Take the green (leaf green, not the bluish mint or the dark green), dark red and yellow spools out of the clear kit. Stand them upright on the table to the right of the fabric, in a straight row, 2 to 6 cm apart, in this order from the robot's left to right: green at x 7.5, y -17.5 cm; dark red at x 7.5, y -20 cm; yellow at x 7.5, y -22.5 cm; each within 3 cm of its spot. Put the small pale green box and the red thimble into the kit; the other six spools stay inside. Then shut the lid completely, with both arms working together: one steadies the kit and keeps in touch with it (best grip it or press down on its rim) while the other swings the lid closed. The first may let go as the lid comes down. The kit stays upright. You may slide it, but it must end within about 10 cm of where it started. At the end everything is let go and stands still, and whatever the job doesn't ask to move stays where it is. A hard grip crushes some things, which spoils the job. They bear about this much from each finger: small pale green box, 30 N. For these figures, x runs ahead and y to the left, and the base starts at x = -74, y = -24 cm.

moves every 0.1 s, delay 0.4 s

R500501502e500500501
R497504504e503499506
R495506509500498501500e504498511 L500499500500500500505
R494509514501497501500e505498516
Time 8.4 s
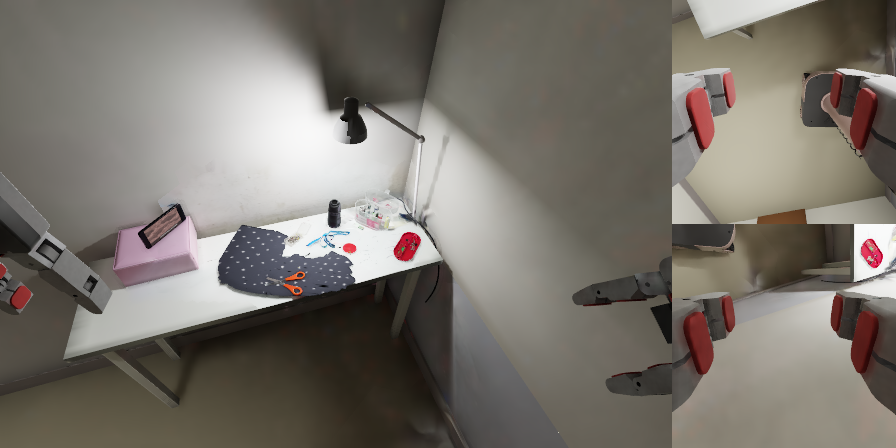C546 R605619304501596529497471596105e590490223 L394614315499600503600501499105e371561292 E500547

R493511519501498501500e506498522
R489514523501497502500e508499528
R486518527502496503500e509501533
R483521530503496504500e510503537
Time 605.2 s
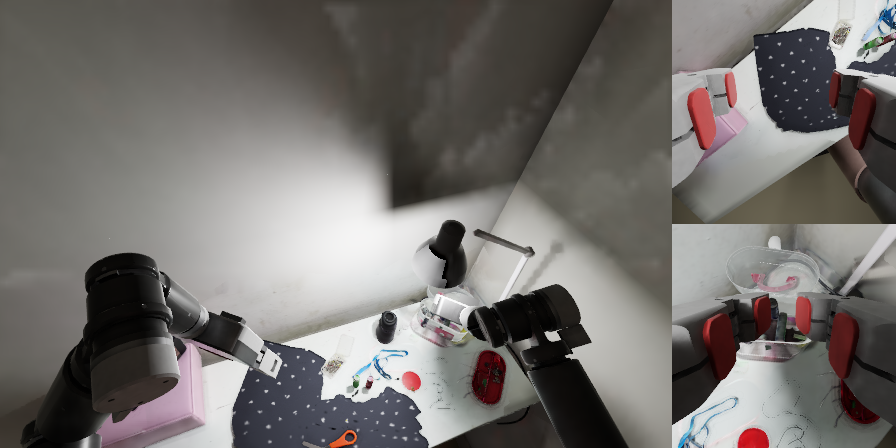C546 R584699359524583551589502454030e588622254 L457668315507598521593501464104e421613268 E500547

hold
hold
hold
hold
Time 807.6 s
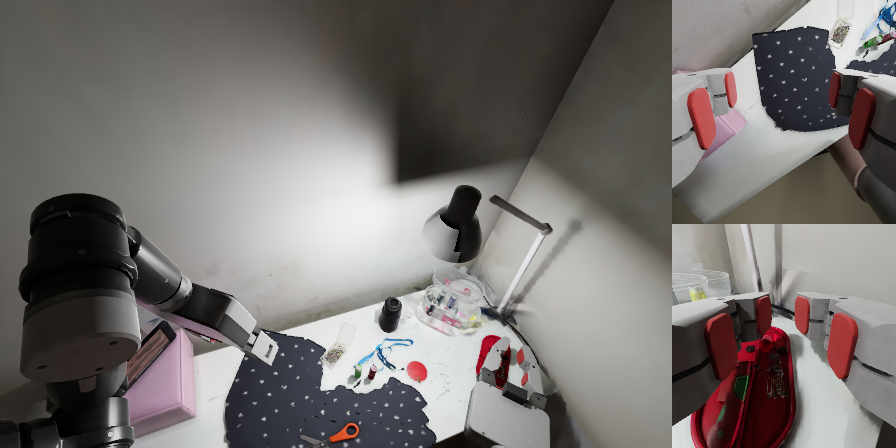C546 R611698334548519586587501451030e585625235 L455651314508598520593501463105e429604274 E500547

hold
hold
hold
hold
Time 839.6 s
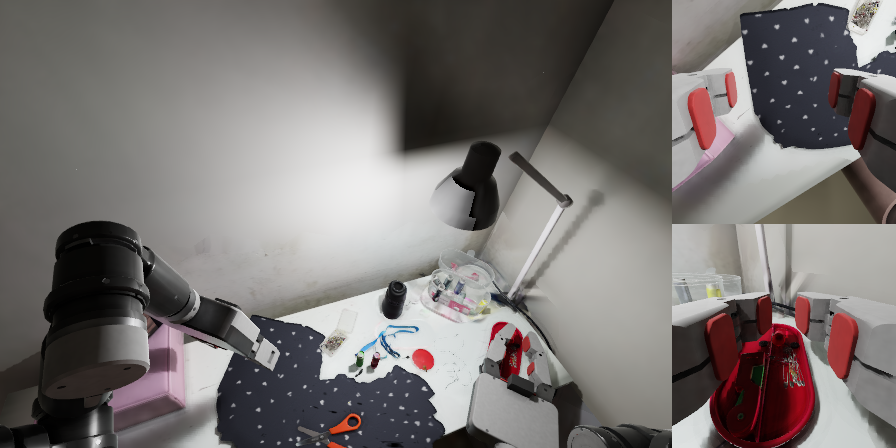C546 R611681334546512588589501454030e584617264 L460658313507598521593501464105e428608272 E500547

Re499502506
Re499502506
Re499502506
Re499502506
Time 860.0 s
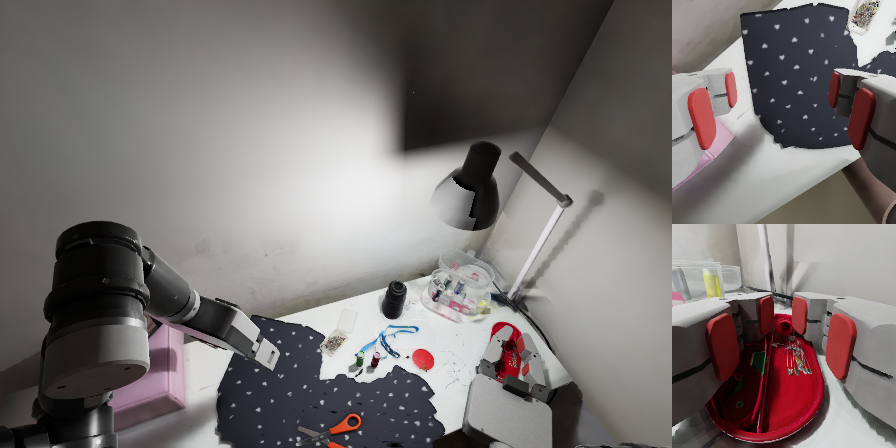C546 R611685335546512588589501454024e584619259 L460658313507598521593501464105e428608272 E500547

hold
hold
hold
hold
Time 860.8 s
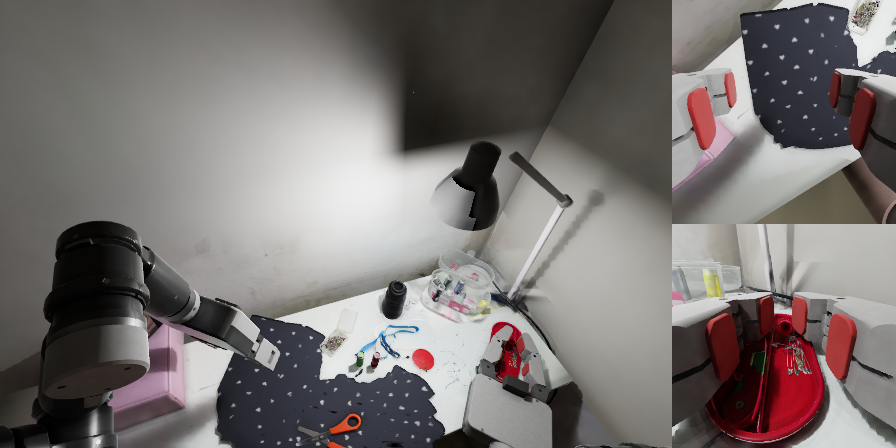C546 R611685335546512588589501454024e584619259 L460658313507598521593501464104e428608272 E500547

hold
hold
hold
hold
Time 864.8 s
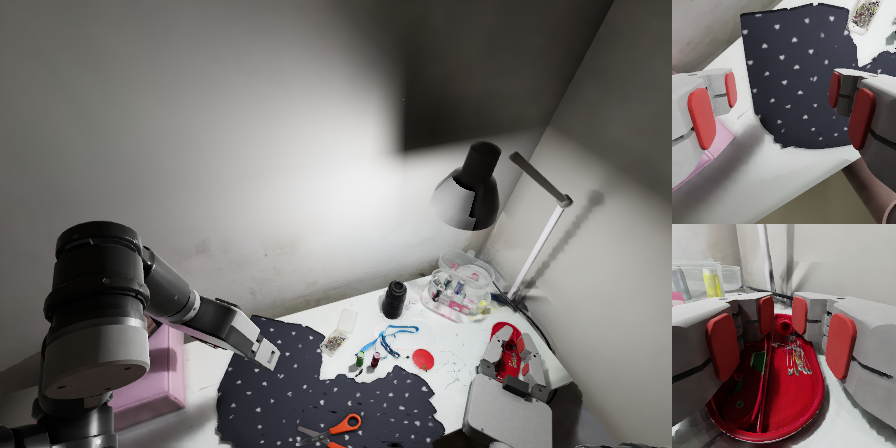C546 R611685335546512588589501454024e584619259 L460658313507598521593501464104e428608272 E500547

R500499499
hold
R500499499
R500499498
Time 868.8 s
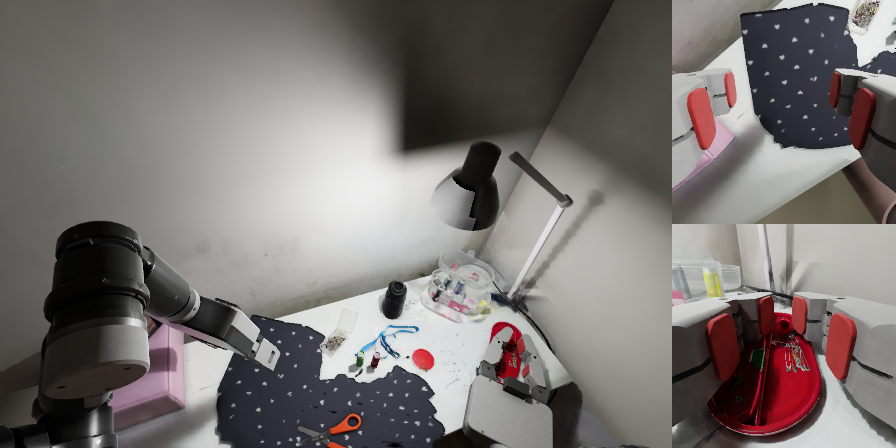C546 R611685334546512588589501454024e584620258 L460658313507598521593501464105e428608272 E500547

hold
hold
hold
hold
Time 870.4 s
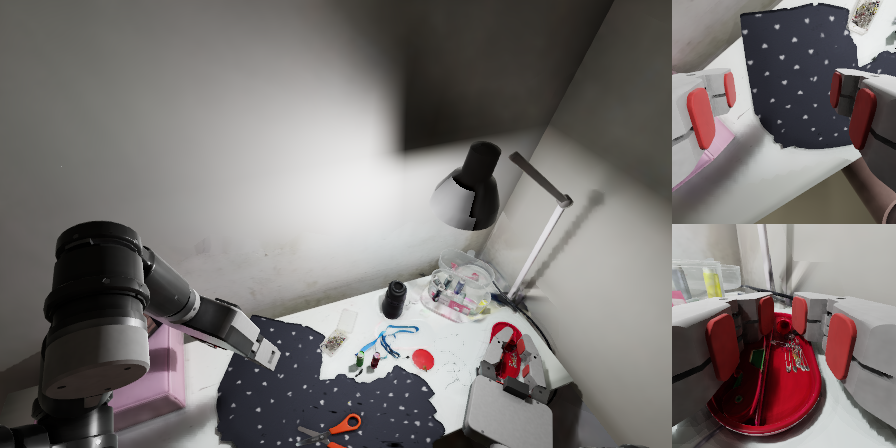C546 R611685334546512588589501454024e584620258 L460658313507598521593501464105e428608272 E500547

hold
hold
hold
hold
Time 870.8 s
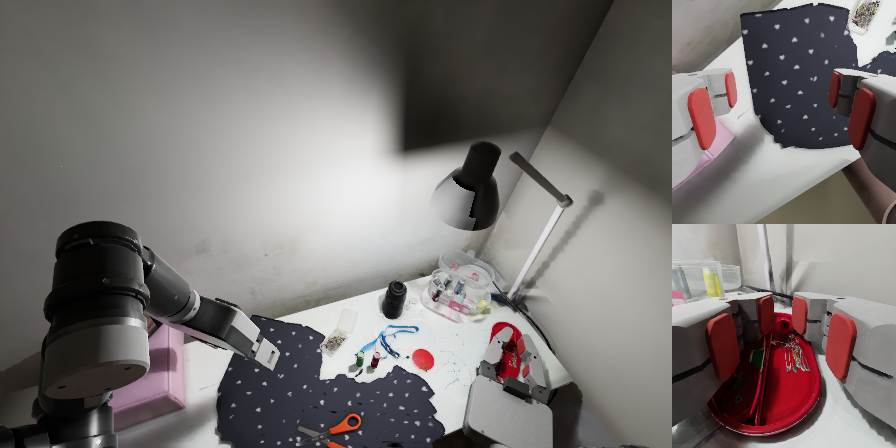C546 R611685334546512588589501454024e584620258 L460658313507598521593501464105e428608272 E500547

hold
hold
hold
hold
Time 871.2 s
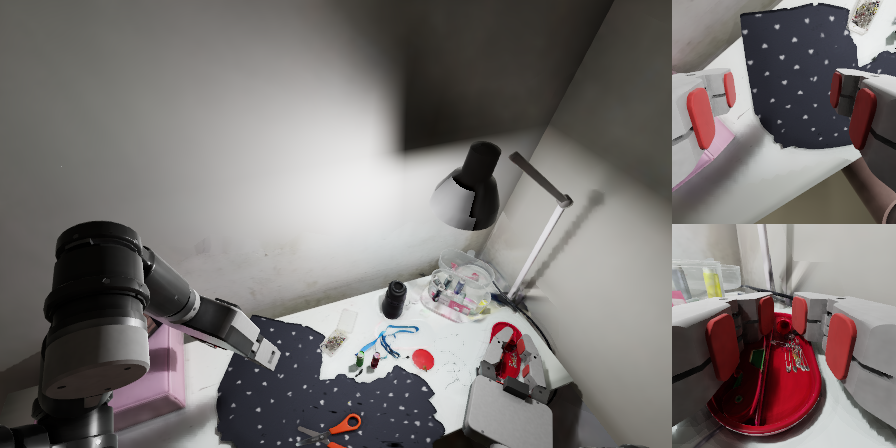C546 R611685334546512588589501454024e584620258 L460658313507598521593501464105e428608272 E500547

hold
hold
hold
hold
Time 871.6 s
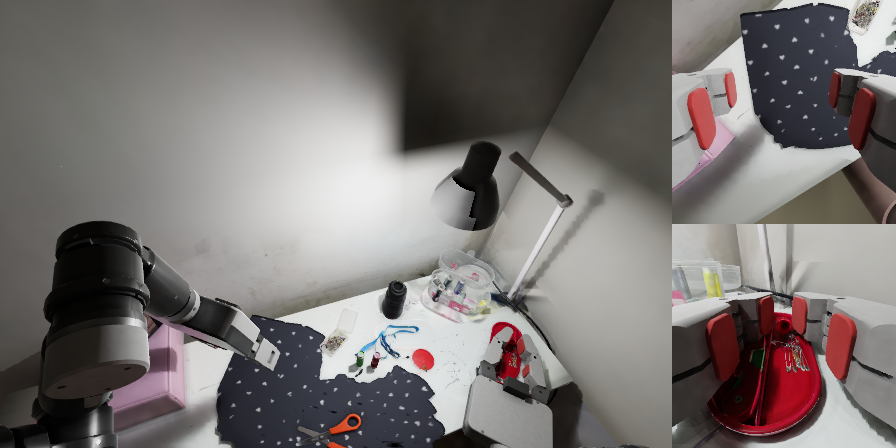C546 R611685334546512588589501454024e584620258 L460658313507598521593501464104e428608272 E500547

hold
hold
hold
hold
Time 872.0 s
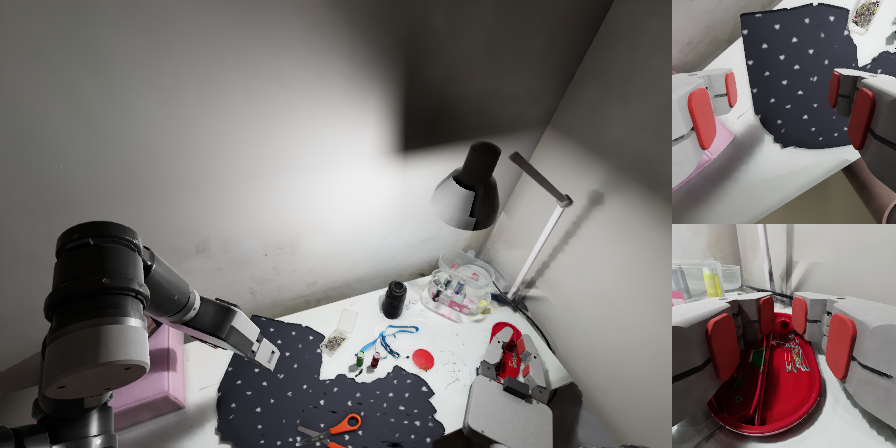C546 R611685334546512588589501454024e584620258 L460658313507598521593501464105e428608272 E500547

hold
hold
hold
hold
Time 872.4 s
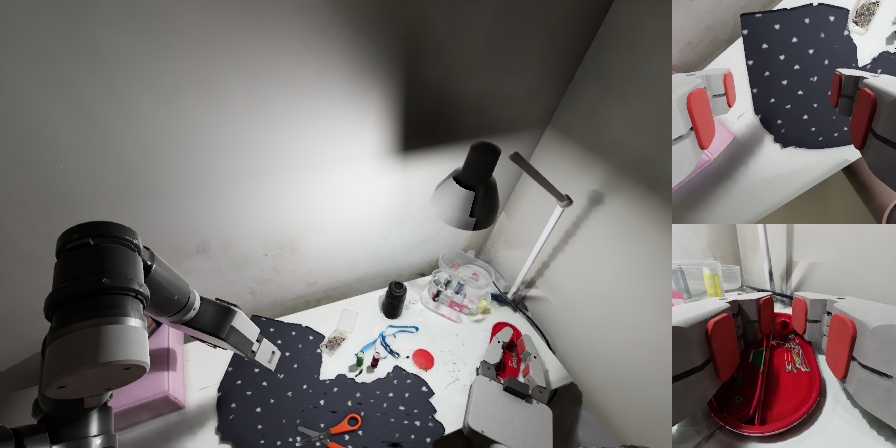C546 R611685334546512588589501454024e584620258 L460658313507598521593501464105e428608272 E500547

hold
hold
hold
hold
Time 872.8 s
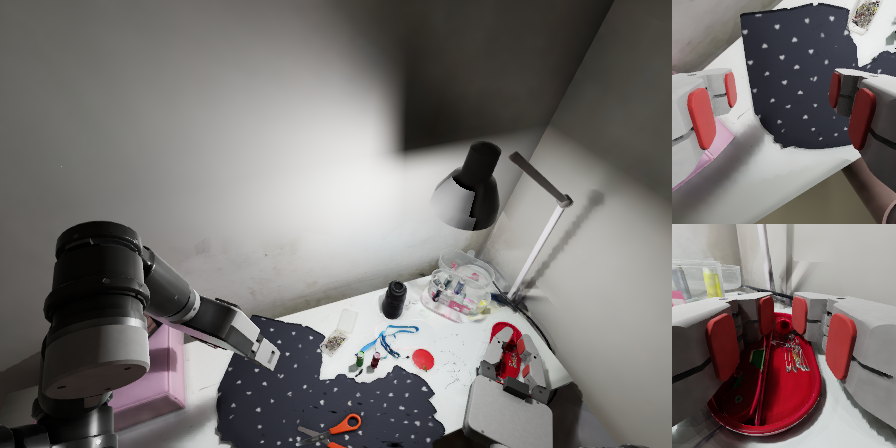C546 R611685334546512588589501454024e584620258 L460658313507598521593501464104e428608272 E500547

hold
hold
hold
hold
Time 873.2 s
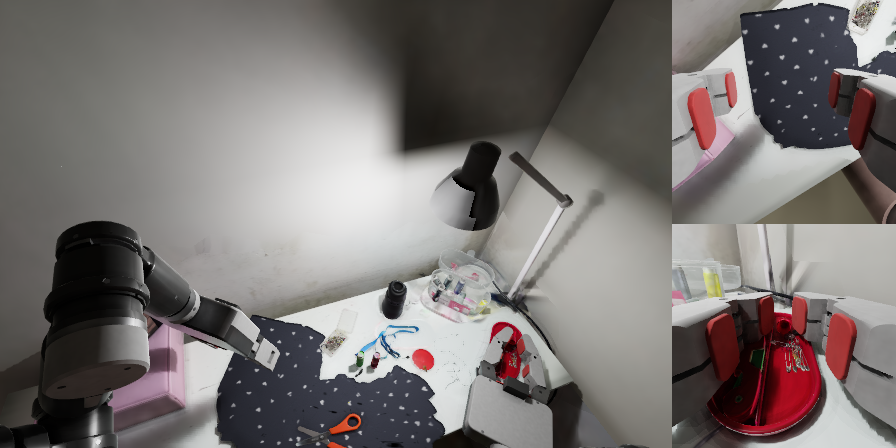C546 R611685334546512588589501454024e584620258 L460658313507598521593501464105e428608272 E500547

hold
hold
hold
hold
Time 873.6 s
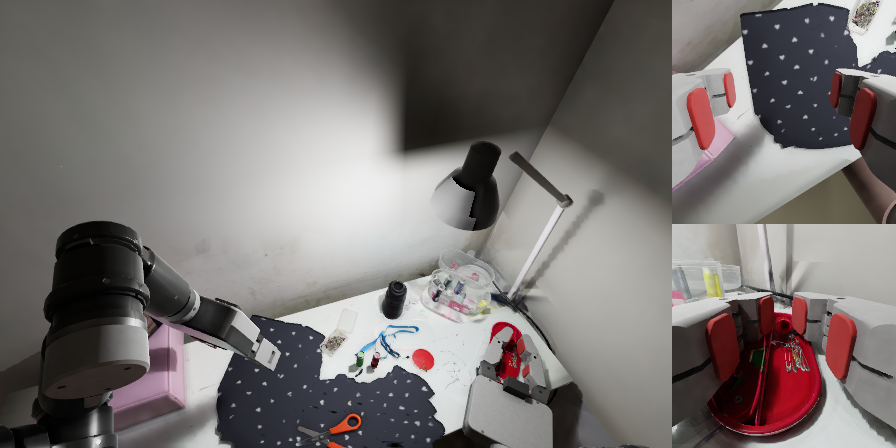C546 R611685334546512588589501454024e584620258 L460658313507598521593501464105e428608272 E500547

hold
hold
hold
R500500501500500500494
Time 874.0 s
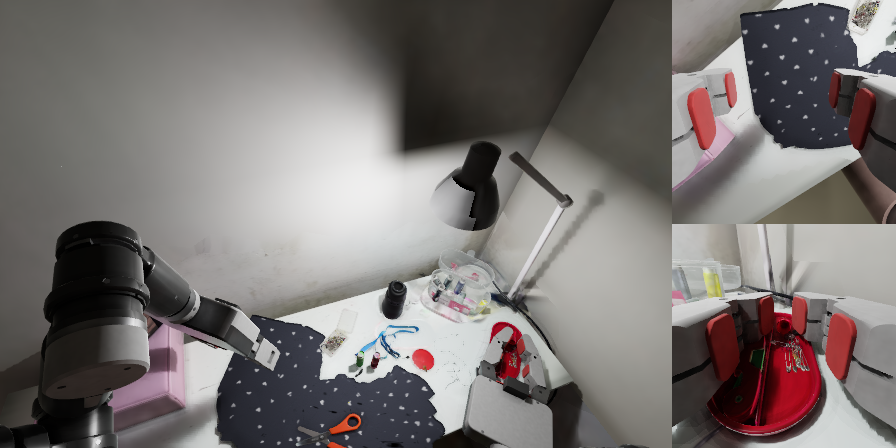C546 R611685334546512588589501454024e584620258 L460658313507598521593501464104e428608272 E500547

R500500500500500500494
hold
hold
hold
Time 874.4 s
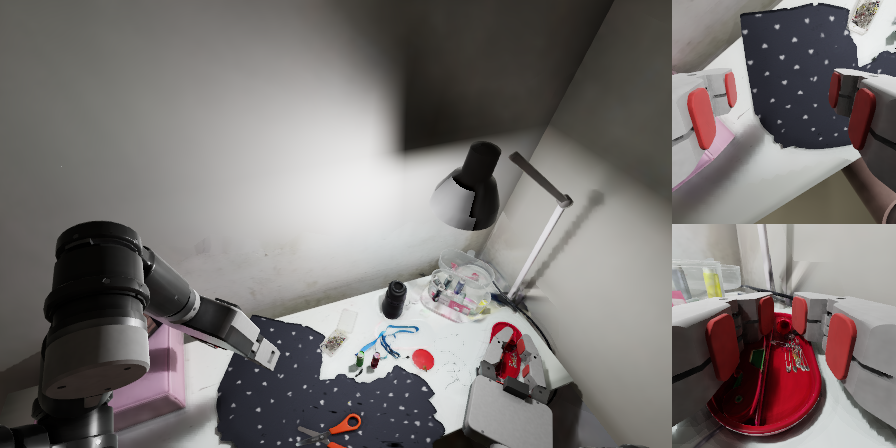C546 R611685334546512588589501454022e584620258 L460658313507598521593501464105e428608272 E500547

hold
hold
hold
hold
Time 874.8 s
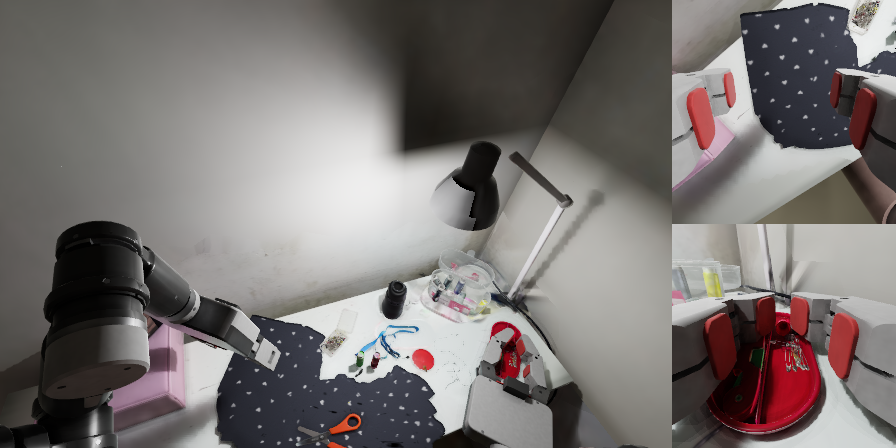C546 R611685334546512588589501454018e584620258 L460658313507598521593501464105e428608272 E500547

hold
hold
hold
hold
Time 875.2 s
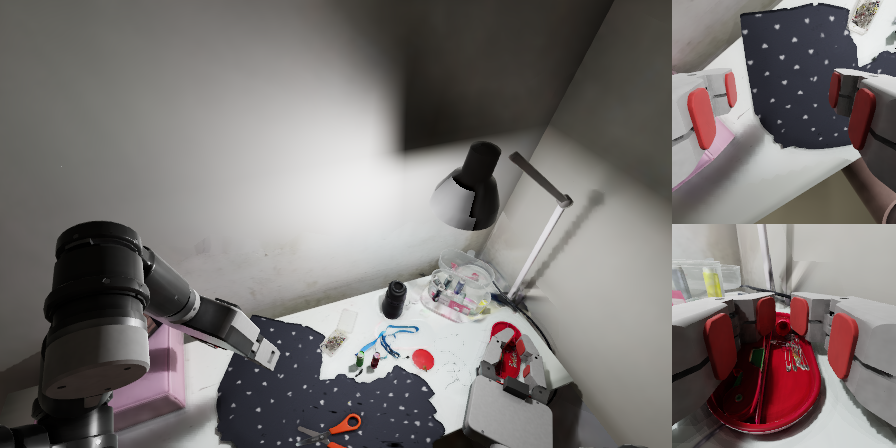C546 R611685334546512588589501454018e584620258 L460658313507598521593501464104e428608272 E500547

hold
hold
hold
hold
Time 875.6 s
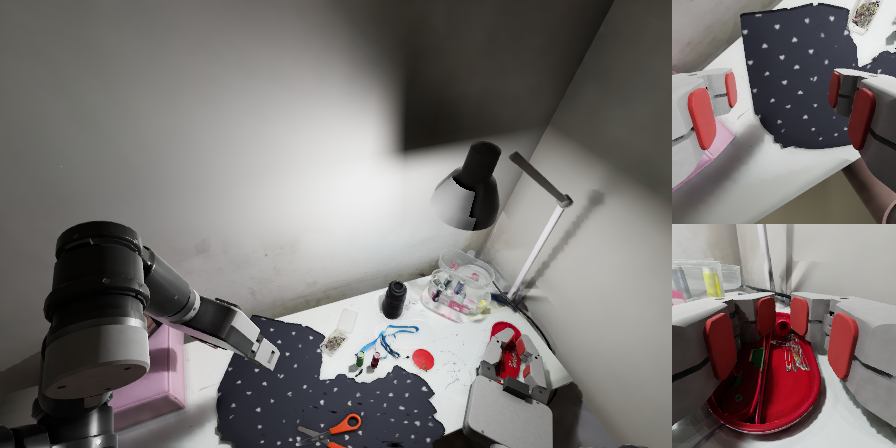C546 R611685334546512588589501454018e584620258 L460658313507598521593501464105e428608272 E500547

hold
hold
hold
hold
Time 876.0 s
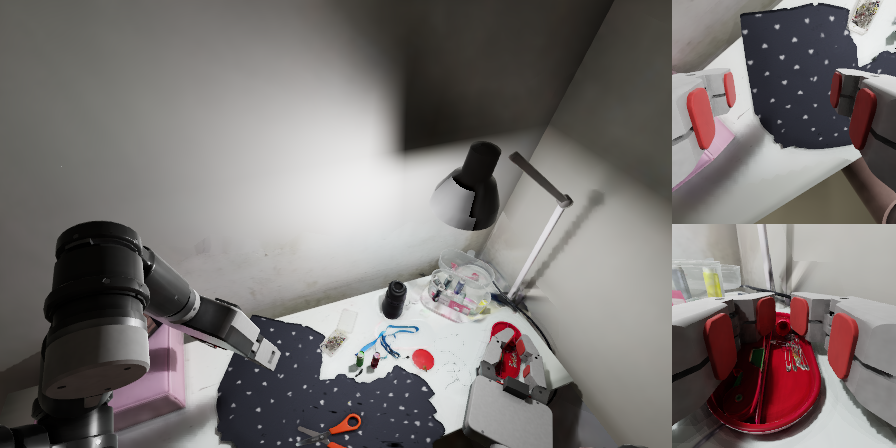C546 R611685334546512588589501454018e584620258 L460658313507598521593501464105e428608272 E500547

hold
hold
hold
hold
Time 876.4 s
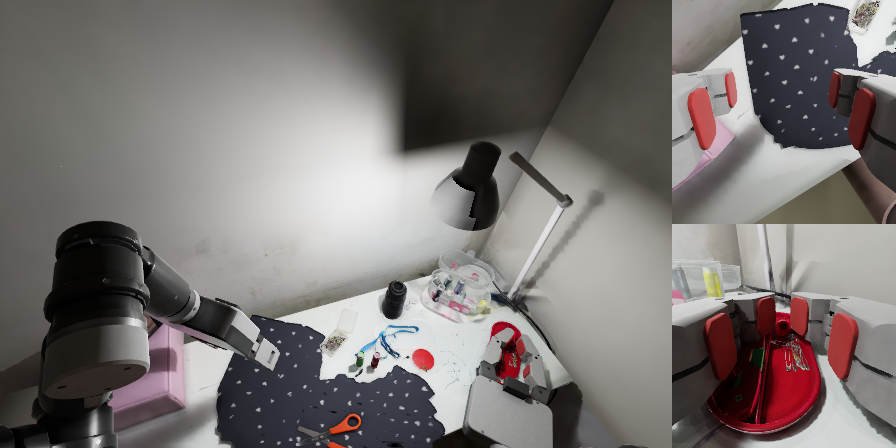C546 R611685334546512588589501454018e584620258 L460658313507598521593501464105e428608272 E500547

hold
hold
hold
hold
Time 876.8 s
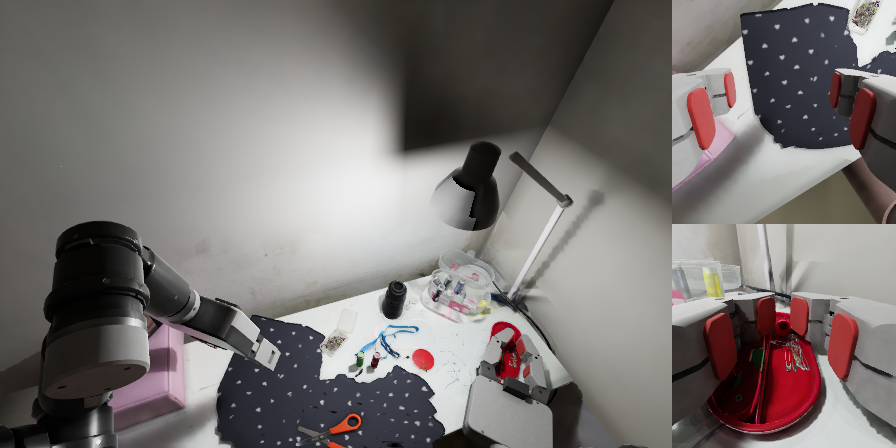C546 R611685334546512588589501454018e584620258 L460658313507598521593501464106e428608272 E500547

hold
hold
hold
hold
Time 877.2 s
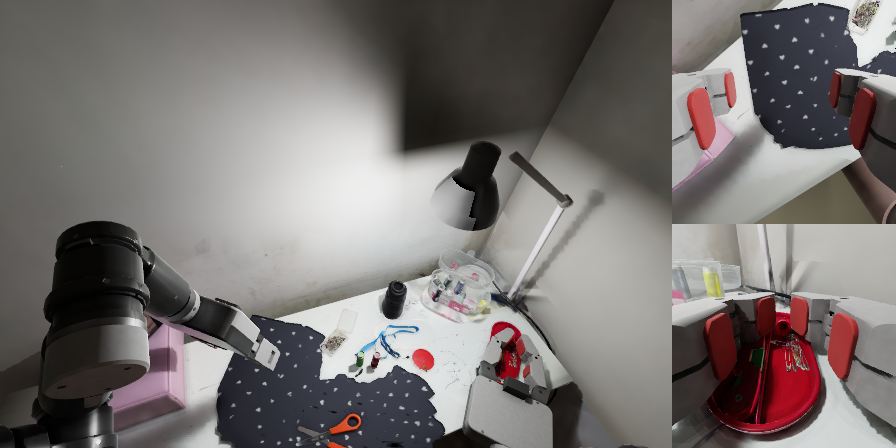C546 R611685334546512588589501454018e584620258 L460658313507598521593501464105e428608272 E500547

hold
hold
hold
hold
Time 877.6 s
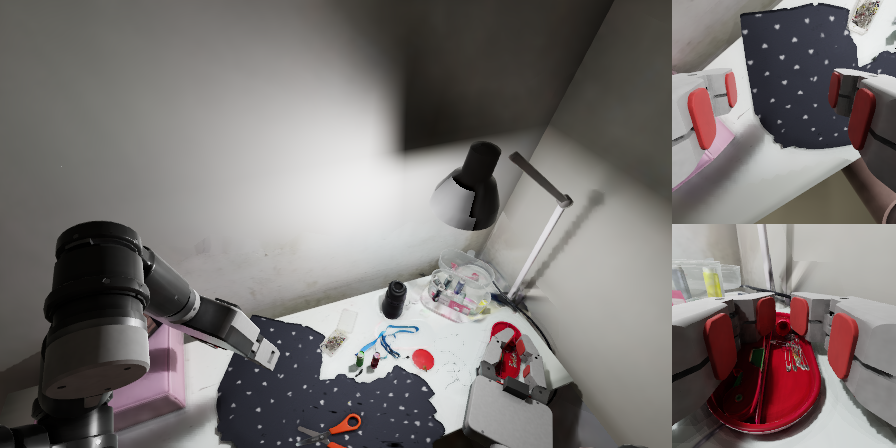C546 R611685334546512588589501454018e584620258 L460658313507598521593501464105e428608272 E500547

hold
hold
hold
hold
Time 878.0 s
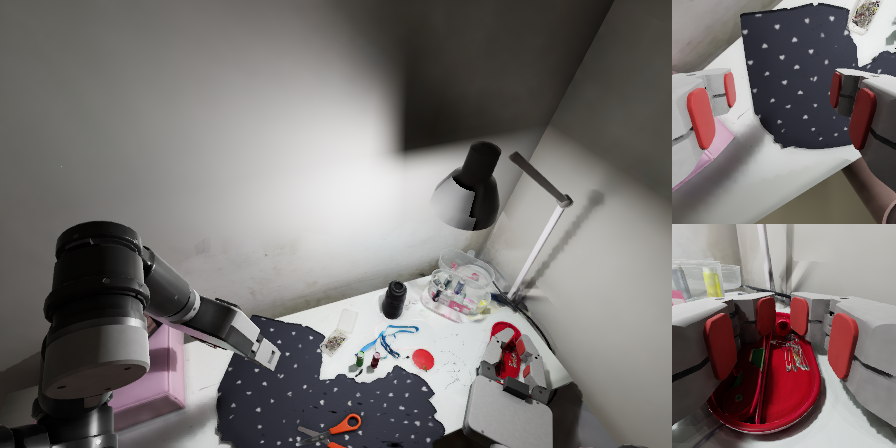C546 R611685334546512588589501454018e584620258 L460658313507598521593501464105e428608272 E500547

hold
hold
hold
hold
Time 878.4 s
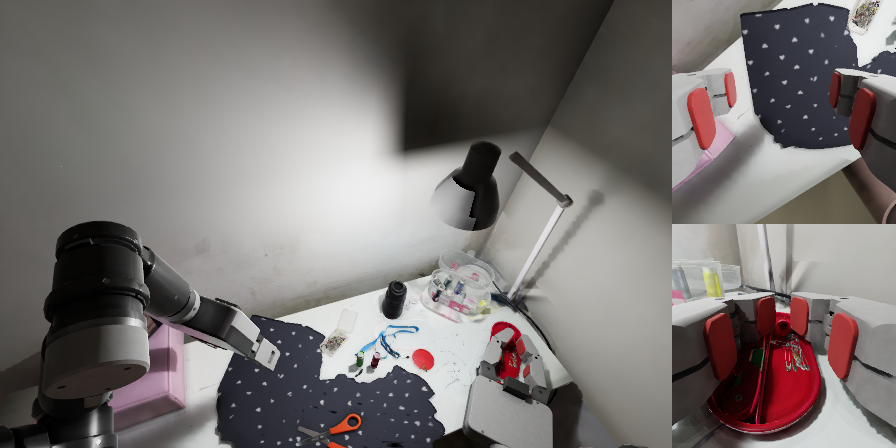C546 R611685334546512588589501454018e584620258 L460658313507598521593501464104e428608272 E500547

hold
hold
hold
hold
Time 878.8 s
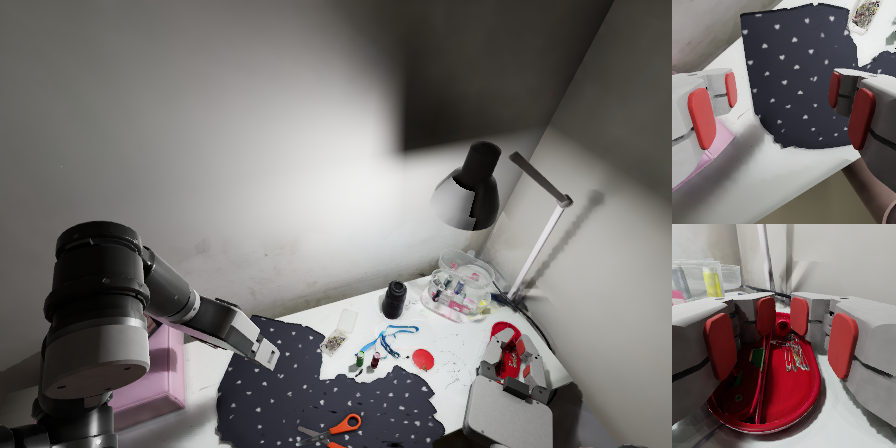C546 R611685334546512588589501454018e584620258 L460658313507598521593501464105e428608272 E500547

hold
hold
hold
hold
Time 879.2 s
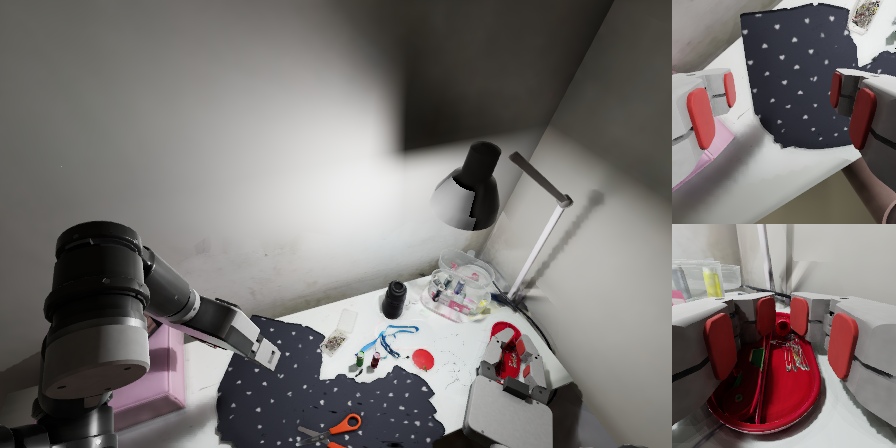C546 R611685334546512588589501454018e584620258 L460658313507598521593501464106e428608272 E500547

hold
R500499501
hold
R500498500
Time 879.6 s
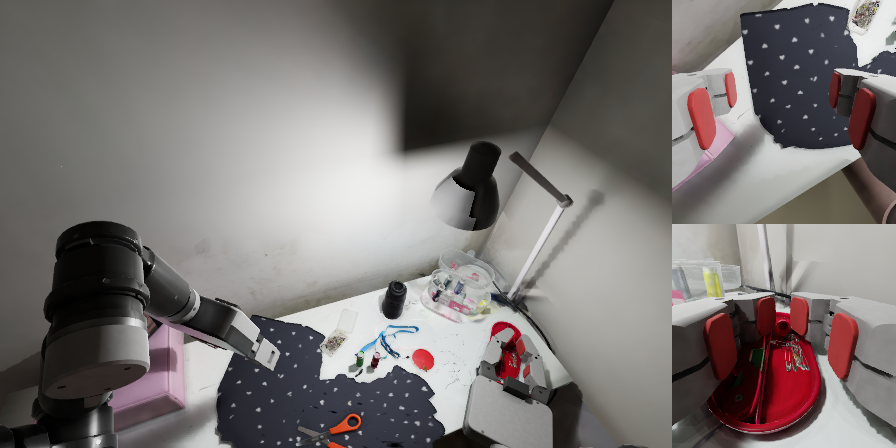C546 R611685334546512588589501454018e584620258 L460658313507598521593501464104e428608272 E500547

R500497500
R500497500
R500497500
R500496501
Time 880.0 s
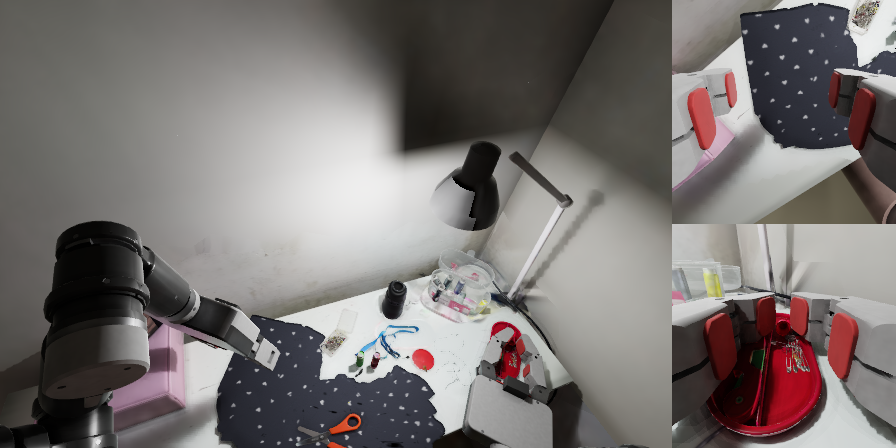C546 R611685334546511588589501454018e584619259 L460658313507598521593501464105e428608272 E500547

R500496501
R500497500
R500497500
hold
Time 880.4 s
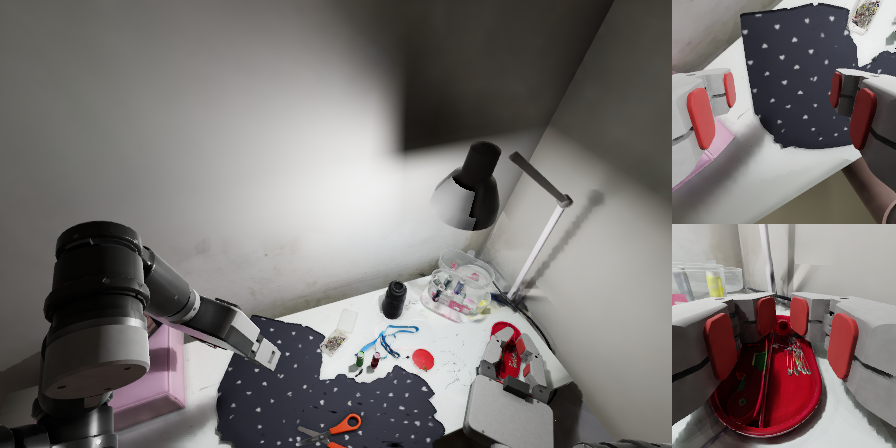C546 R611684334545512588589501454018e584619260 L460658313507598521593501464105e428608272 E500547

hold
hold
hold
hold
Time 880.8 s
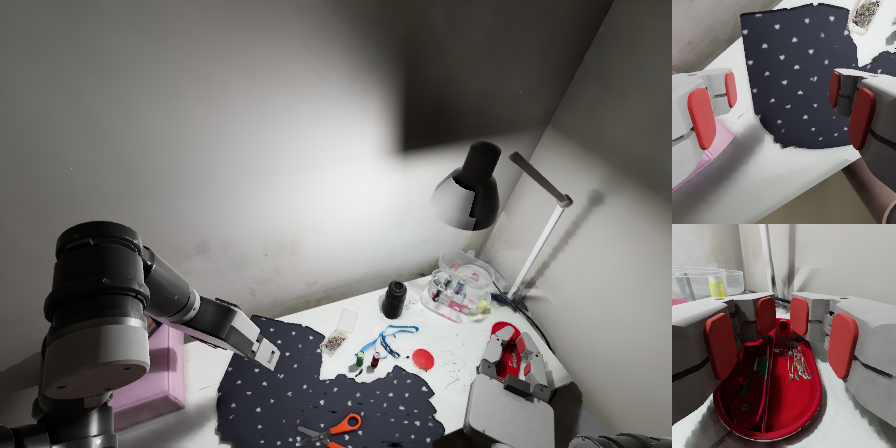C546 R610683334545512588589501454018e584618261 L460658313507598521593501464104e428608272 E500547

hold
hold
hold
hold
